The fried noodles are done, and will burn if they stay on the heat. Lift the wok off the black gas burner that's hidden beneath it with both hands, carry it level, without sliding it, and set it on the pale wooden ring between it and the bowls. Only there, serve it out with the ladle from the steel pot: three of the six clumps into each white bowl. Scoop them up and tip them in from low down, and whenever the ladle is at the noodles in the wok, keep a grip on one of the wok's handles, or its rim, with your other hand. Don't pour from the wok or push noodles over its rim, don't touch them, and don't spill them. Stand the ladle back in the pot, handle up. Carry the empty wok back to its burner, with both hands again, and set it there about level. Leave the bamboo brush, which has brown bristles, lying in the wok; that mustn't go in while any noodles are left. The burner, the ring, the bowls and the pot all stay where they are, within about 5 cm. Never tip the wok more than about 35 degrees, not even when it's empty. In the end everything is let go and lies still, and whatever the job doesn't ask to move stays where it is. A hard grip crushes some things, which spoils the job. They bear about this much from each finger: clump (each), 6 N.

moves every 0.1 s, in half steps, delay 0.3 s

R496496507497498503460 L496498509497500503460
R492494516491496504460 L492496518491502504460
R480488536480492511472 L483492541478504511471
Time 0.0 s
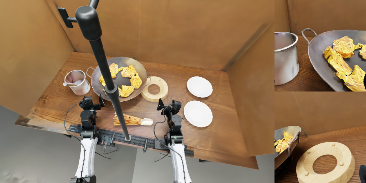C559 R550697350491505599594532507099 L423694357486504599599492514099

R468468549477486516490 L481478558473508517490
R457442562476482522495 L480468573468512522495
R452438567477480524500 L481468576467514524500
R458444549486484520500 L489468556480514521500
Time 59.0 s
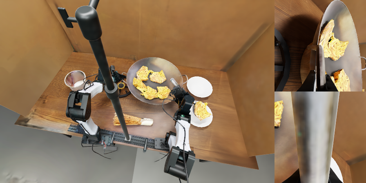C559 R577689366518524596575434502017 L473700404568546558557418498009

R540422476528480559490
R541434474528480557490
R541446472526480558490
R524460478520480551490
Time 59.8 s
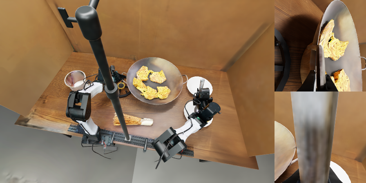C559 R598674357511506599596474491017 L473700404568546558557418498009

R545468471516484558490
R535476475512488553490
R526472481509488557490
R521462483512488559490
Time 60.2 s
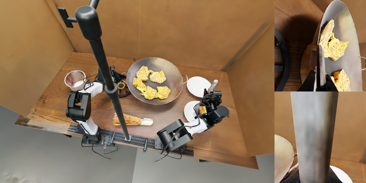C559 R608669353507497600599490492017 L473700404568546558557418498009

R506440501507490548490
R492430516501492539490
R468436536498492519490
R452434548499494496490
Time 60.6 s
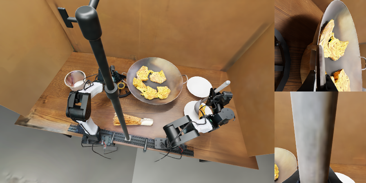C559 R613663351505491599600506496017 L473700404568546558557418498009

R449446555496496484490
R471464536497500488490
R474466537498502482490
R469466544496502482490
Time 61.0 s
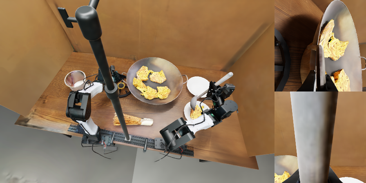C559 R607654357500494600599514501017 L473700404568546558557418498009

R454460556495500479490
R466460539498502482490
R468458538499502480490
R465460545497502480490
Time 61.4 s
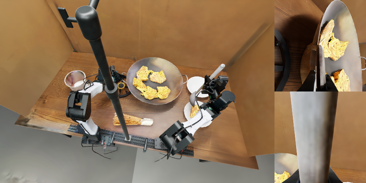C559 R601651366497498600600506503017 L473700404568546558557418498009

R456458556495498479490
R471466544496500484490
R478472546494502485490
R474478554492502485490
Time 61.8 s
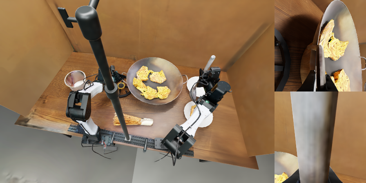C559 R593645374494501600600493506017 L473700404568546558557418498009

R461472563492500481490
R472474546496502484490
R479474542496502484490
R481478540495502489490
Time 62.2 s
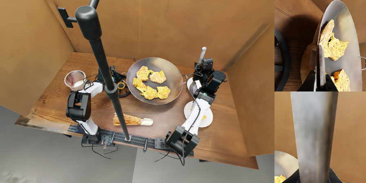C559 R586641383493506600598482508017 L473700404568546558557418498009

R477480542495500489490
R480482536496500493490
R486484528497502495490
R491486521497502497490
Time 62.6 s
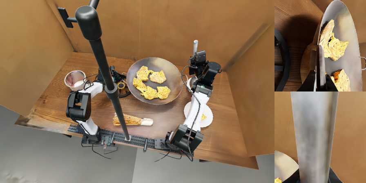C559 R580637390492510599595471510017 L473700404568546558557418498009

R492490518
R492492516498500500490
R492492516496498501490
R490492517
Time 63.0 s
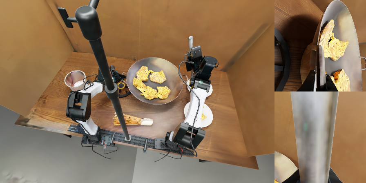C559 R577635394493512599593465511017 L473700404568546558557418498009

R490490517498498500490
R491492514
R494496510
R497498507
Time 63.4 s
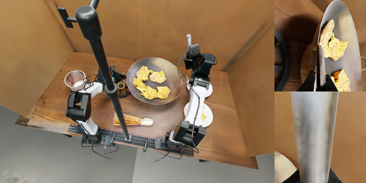C559 R575634397493514599592463511017 L473700404568546558557418498009

R499498504497498507490
R497498503497498507490
R497498503499498506490
R497498503499498506490
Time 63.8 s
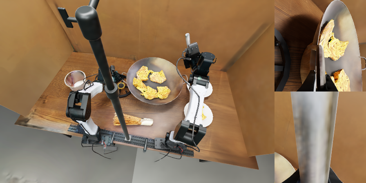C559 R575634398494514599591461511017 L473700404568546558557418498009

R497498503499498506490
R497498503499498506490
R498500500499500506490
hold
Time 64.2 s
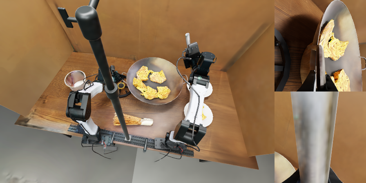C559 R575634398494514599591461511017 L473700404568546558557418498009

hold
hold
hold
hold
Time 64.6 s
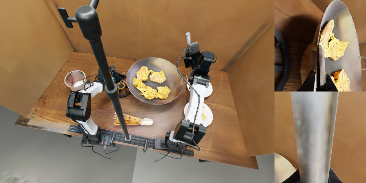C559 R575633398494514599592463511017 L473700404568546558557418498009

hold
R488504503499494502490
R479506507497490505490
R455508517493480512490
R436510525488472519490
R421510529487466524490
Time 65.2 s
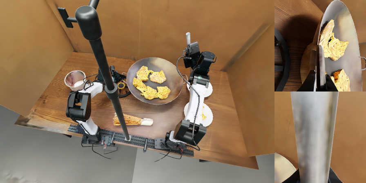C559 R574634398493515599593464512017 L473700404568546558557418498009

R412510529488462526490
R437506519492472520490
R436506517491470521490
R431508520487468524490
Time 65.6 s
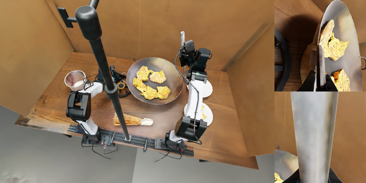C559 R565636403479520596593474526017 L473700404568546558557418498009

R443504518490474519490
R435512520489470521490
R431516522487468524490
R441514518491474521490
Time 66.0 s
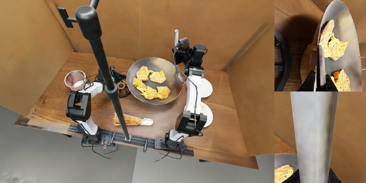C559 R555638407463523590590485541017 L473700404568546558557418498009

R435522520487472522490
R432520524487470524490
R440516523489472521490
R436522523487470524490
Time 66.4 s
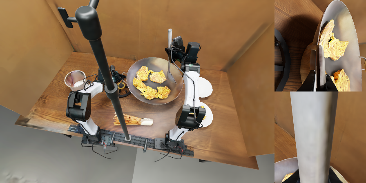C559 R545641411449524583585496553017 L473700404568546558557418498009

R432522524486468526490
R439514521489472521490
R435524520485470524490
R433528522483468525490
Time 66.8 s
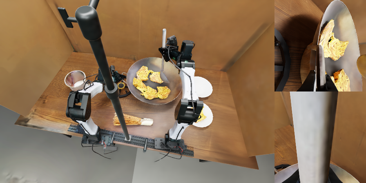C559 R536645416437523574577507564017 L473700404568546558557418498009

R446522517487474522490
R455540509486478518490
R464548504487480515490
R475564500489484513490
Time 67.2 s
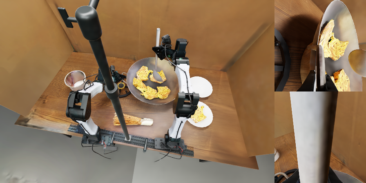C559 R526649421425520564566517573017 L473700404568546558557418498009

R485592497484488510490
R493612496479494507490
R497614495481496507490
R493598489484496504490
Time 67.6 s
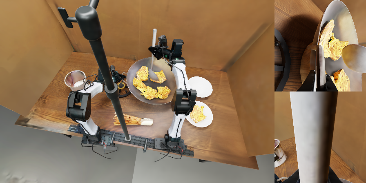C559 R520651423420514558560518578017 L473700404568546558557418498009

R490586486488496501490
R477568473496498493490
R466550461507498484490
R457538447518500473490
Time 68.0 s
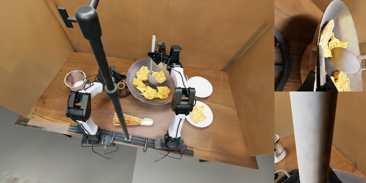C559 R520663423419515557559520578017 L473700404568546558557418498009

R454518437529502466490
R460524444534502463490
R471528454536502463490
R484532469536502461490
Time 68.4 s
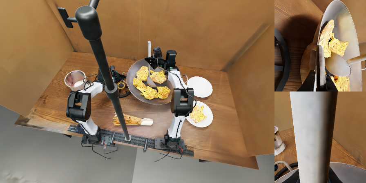C559 R514670418420519557559513580017 L473700404568546558557418498009

R495534481533500457490
R500538490530498454490
R503544493529498450490
R504548499531498448490
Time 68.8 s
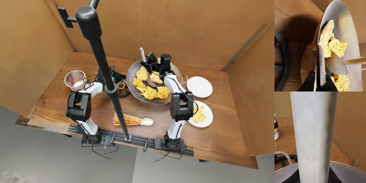C559 R507673412422523558558489581017 L473700404568546558557418498009

R509550502532498445490
R511552502537500446490
R508552500541498449490
R506562490542498451490
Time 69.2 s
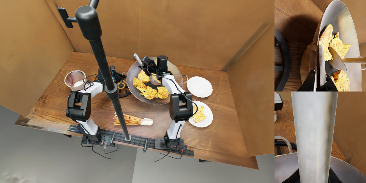C559 R504679410425533557549470582017 L473700404568546558557418498009

R506566482539500456490
R510554483531502464490
R517546486526504469490
R522538487522506472490
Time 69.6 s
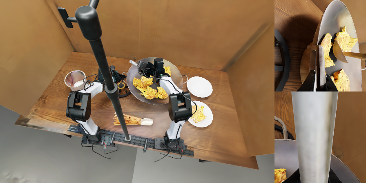C559 R502685410431536562539446574017 L473700404568546558557418498009

R524536488521506475490
R524532488519506477490
R524528490518508479490
R522522491512506483490
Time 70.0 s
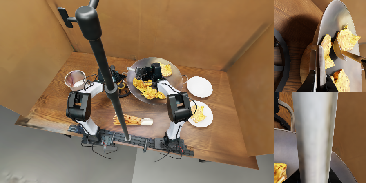C559 R500691408433536565531434568017 L473700404568545558557418498009

R522522489512506483490
R520522489514506482490
R520522489514506482490
R520518491511506485490
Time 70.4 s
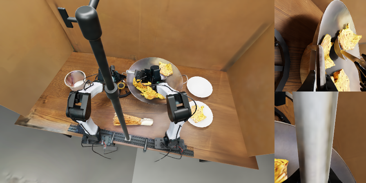C559 R500694407435535568528428564017 L473700404568545558557418498009

R521512493507506488490
R521508493507506488490
R519508493506504490490
R519508492506504490490
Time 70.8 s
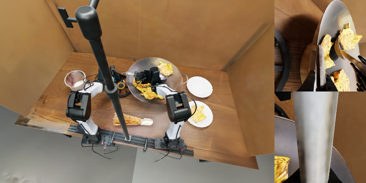C559 R500696406437534569526425561017 L473700404568545558557418498009

R517504494504504493490
R514498499505504495490
R508494500
R504490501
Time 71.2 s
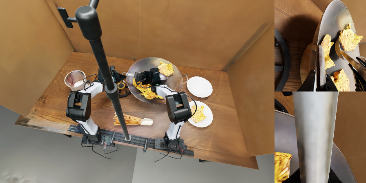C559 R501698405438535570524424560017 L473700404568545558557418498009

R500490500
R500490500
R498492500
R498496500
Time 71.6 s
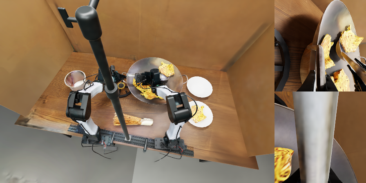C559 R502698405440536571523423559017 L473700404568545558557418498009

hold
hold
R497500495
R494500491503498497490
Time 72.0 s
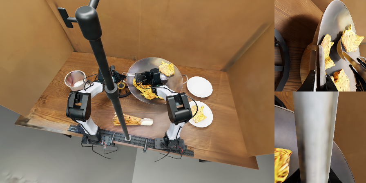C559 R502698405440535572523422558017 L473700404568545558557418498009

R488502482505498495490
R486504477509500494490
R488508482507500494490
R493514489504500493490
R508522506504500493490
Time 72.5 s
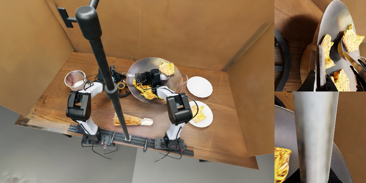C559 R502697404440534573523420556017 L473700404568545558557418498009

R519528518506500492490
R520542524511500487490
R520564524512500481490
R508582508511500475490
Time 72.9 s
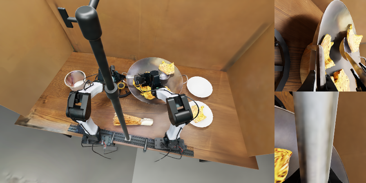C559 R501696403441531574520416551017 L473700404568545558557418498009

R498584492510502473490
R490550482509502475490
R482520477508502480490
R476474477505500485490
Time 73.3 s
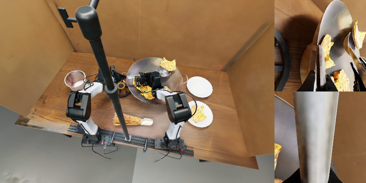C559 R504698405442525578515409540017 L473700404568545558557418498009

R478430478504500491490
R485394487509500494490
R483374498514500497490
R481386508515500501490
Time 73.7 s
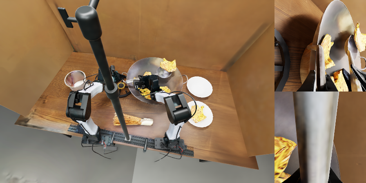C559 R502701401445530578506408539017 L473700404568545558557418498009

R481406508515500501490
R485442508510500500490
R487466507
R488474509
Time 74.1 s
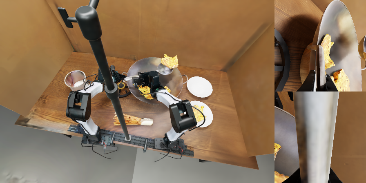C559 R501687399446529579505407537017 L473700404568545558557418498009

R488474509
R488472509
R486472510
R488476509
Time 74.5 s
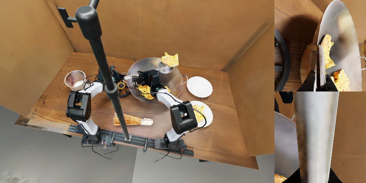C559 R501685399446529579504407536017 L473700404568545558557418498009

R493486506
hold
R500506502
R500506502
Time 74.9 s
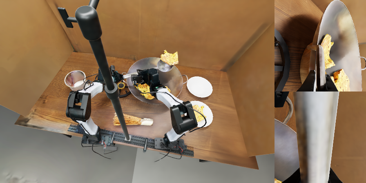C559 R499681399446526580505406534017 L473700404568545558557418498009

R500506502
R499506502
R500506502
R500506502
R500506502
R500506502
R498506500
R514504507498506500490
R530502513499510502490
R557496525499520504490
R580494533499528506490
R591492538498534509490
R596488539500536510490
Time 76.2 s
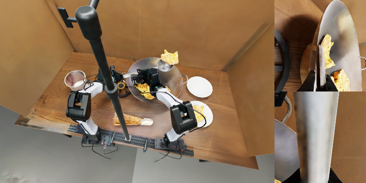C559 R500681400447526581505406533017 L473700404568546558557418498009

R595486537501536512490
R598482539501536512490
R575486530500528510490
R575488530500528510490
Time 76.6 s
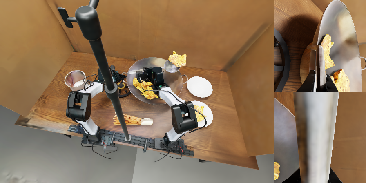C559 R512681405459526587511406533017 L473700404568546558557418498009

R579492531500530510490
R593494536501534512490
R577496529500528510490
R576492527500530510490
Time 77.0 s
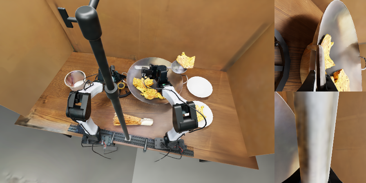C559 R523678410471524593518406530017 L473700404568546558557418498009

R581490530500530510490
R592488534501534512490
R580496524498528509490
R580502524498530509490
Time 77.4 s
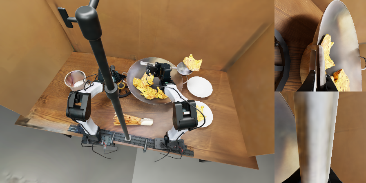C559 R534677415483523596525407526017 L473700404568546558557418498009

R583500528498530511490
R594498533499534513490
R579500522498528511490
R581500520500530510490
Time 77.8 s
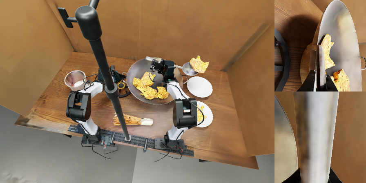C559 R545675420496522598531407522017 L473700404568546558557418498009

R584498523500532510490
R595498529500534510490
R581502520498530511490
R582508518498530511490
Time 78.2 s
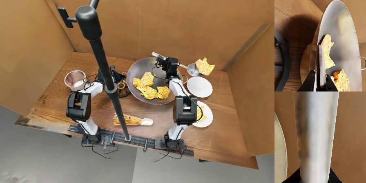C559 R556674425508521597536408517017 L473700404568546558557418498009

R585510521499532513490
R590512524499532513490
R582540518497528515490
R573566512498524517490
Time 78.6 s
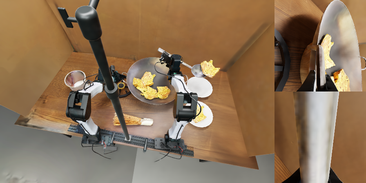C559 R567673430521522595541409512017 L473700404568546558557418498009

R553570508498518517490
R539584501496512519490
R530592495497510521490
R526602490495506522490
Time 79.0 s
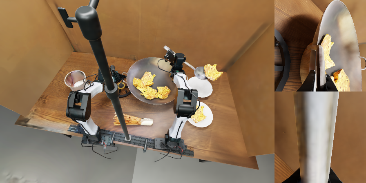C559 R578677434531524592546412507017 L473700404568546558557418498009

R528616481494504528490
R533618474496502536490
R537582467504500544490
R540548462512498551490
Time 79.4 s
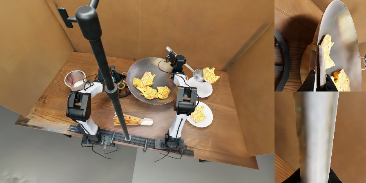C559 R581684436532522592552415502017 L473700404568546558557418498009

R542512459519498553490
R541492455522496557490
R541470449524496558490
R542448445528496559490
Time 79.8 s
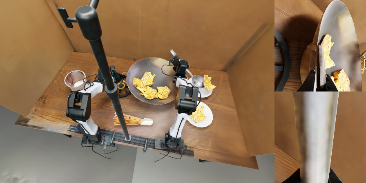C559 R588691433530522593565424497017 L473700404568546558557418498009

R545434440532496558490
R547434439532494558490
R549444437530492559490
R549452437528492559490
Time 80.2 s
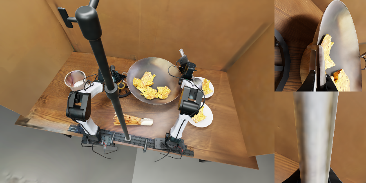C559 R598687428527517595580442487017 L473700404568546558557418498009

R541458439528490559490
R536458442528490559490
R514454456523490554490
R495448468520490549490
